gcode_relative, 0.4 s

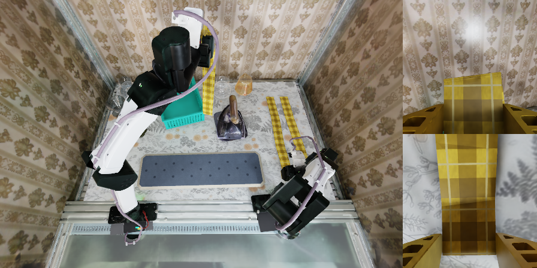R 110 -395 21, 23 5 -97, -1 -100 -5, 44. L 365 -16 544, 95 -31 -3, -31 -95 1, 44. Camera -124 1 852, 50 -1 -87, -7 -100 -3

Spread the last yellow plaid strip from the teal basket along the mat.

T1 G91 G1 X0.0 Y0.0 Z0.0 A0.3 B0.0 C0.0 S0.0
T2 G91 G1 X0.1 Y-0.1 Z-0.2 A0.0 B0.0 C0.0 S0.0
